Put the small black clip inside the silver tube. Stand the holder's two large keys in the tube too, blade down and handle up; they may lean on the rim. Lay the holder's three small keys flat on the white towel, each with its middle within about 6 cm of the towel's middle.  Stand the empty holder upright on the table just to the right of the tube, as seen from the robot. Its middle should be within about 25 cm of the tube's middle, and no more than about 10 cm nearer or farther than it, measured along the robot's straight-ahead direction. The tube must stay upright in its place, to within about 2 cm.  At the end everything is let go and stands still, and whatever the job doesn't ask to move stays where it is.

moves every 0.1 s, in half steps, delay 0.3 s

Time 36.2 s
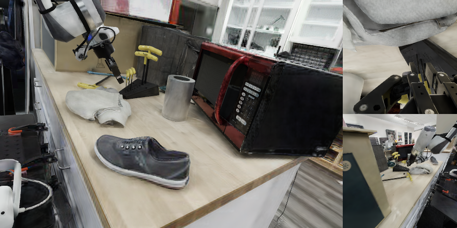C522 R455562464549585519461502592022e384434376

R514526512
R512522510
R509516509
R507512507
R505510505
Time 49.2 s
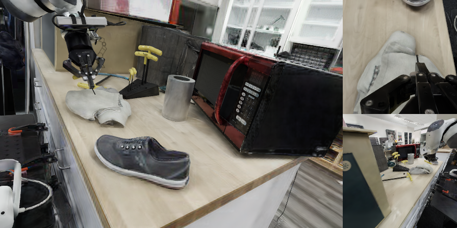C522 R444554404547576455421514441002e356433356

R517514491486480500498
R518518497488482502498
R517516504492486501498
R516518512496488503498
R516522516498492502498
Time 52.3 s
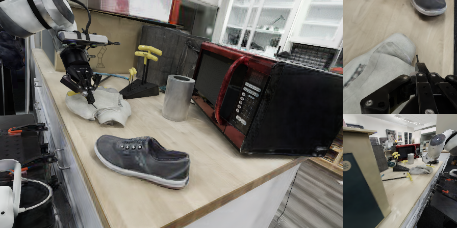C522 R447563398555569453435500424002e363432362

hold
hold
hold
hold
hold
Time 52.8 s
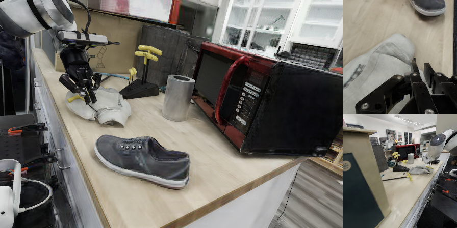C522 R447563398555569453435500424016e363432362

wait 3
R495466509
R492430515
R492424527508512499500
R496428539516524496500
R497448547524534497500
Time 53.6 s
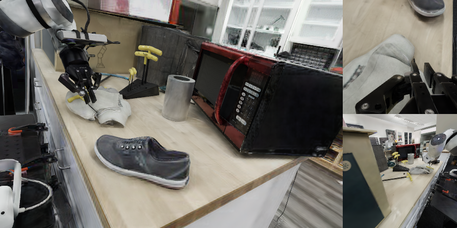C522 R447562398555569453434500425016e362432361

R500468553526540498500
R500482557528546498500
R503490558528550498500
R503496560528552498500
R505500562526554500500
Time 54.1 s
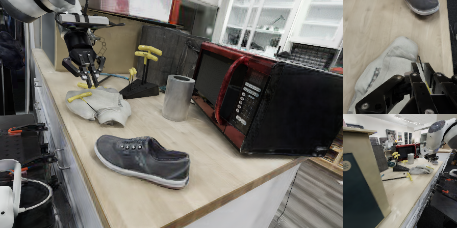C522 R446552405550574455424512436016e356433356

R505502562526554500500
R507502562527554502500
R507504562529554502500
R509504561529554502500
R509504561528554500500
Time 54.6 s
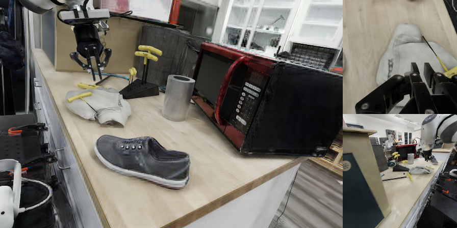C522 R446549416539583459409526467016e360432359

R509504563528552500500
R508506566528552500506
R508508570531552502506
R510510569533552501505
R510512569533552501500
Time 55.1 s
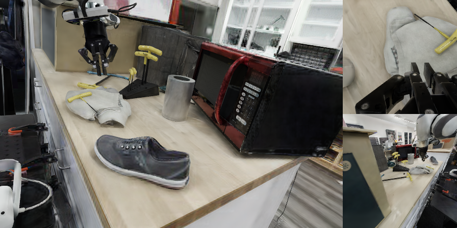C522 R446547425530589465405531498016e364432362

R512512569532552499500
R510514569530550500500
R510514569530550500500
R508514570531550502500
R508514570531552502500
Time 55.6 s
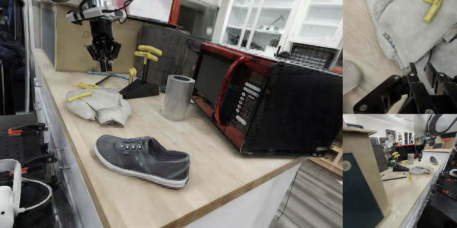C522 R446546437524594477411531533022e366431364

R510516569533552501500
R510516567533552501500
R508518568531550502500
R509522563531550502500
R509526561531550502500
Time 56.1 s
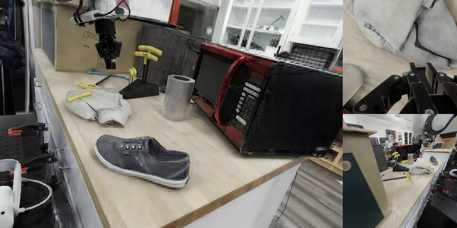C522 R447546448522597491426522563022e369431366

R512530557531550502500
R512536551531550502500
R517548546529538492500
R518556542524524482500
R517556532517514479500
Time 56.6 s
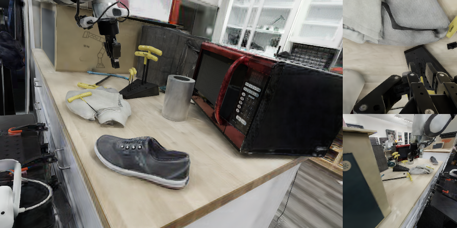C522 R449546459524597505448508585022e371432368

R513556522512508482500
R513550516510506486500
R514544514508504489500
R514540512507504491500
R514538510505504493500
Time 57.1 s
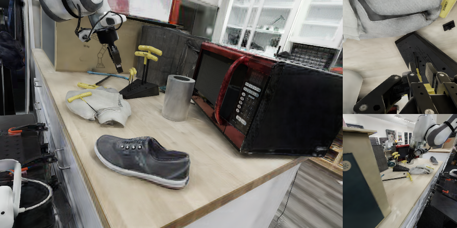C522 R453552465539591516459502591022e375432372

R512536510505504493500
R514534514507502493500
R514530516505502495500
R514526516
R513520516
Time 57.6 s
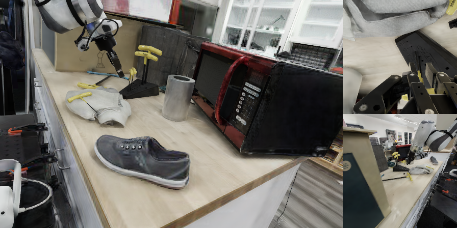C522 R454556466546587518460502592022e379433374

R510516515
R510514513
R510514511
R510516511
R507516509
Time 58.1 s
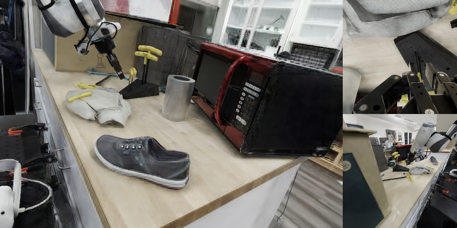C522 R455557466548586519460502592022e382433375

R505512507
R503508504
R502502502
hold
R500496498
